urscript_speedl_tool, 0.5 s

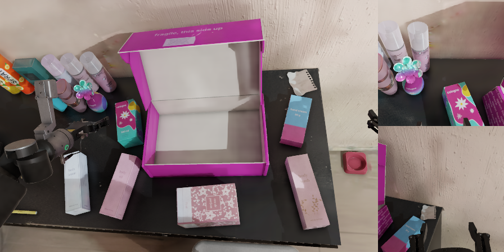R 325 617 286, -18 26 95, 98 -2 20, 70. L -418 699 368, 10 73 68, 99 -7 -8, 70. Camera 838, -17 89 42, 98 19 0

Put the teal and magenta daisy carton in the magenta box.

speedl(in_tool([0.000, 0.000, 0.000, 0.00, 0.00, 0.00]), a=5) # right
rq_move(0) # right
speedl(in_tool([-0.049, 0.086, 0.044, 0.13, 0.05, -0.54]), a=5) # left
rq_move(0) # left
